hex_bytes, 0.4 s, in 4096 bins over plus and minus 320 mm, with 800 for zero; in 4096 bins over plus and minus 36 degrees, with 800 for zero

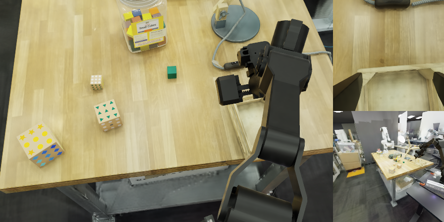R 187 641 395, -1 89 45, 99 -7 15, 65. Camera 743, -2 89 46, 100 3 0

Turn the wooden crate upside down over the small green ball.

6A19616DF8FC6C27AA3B3
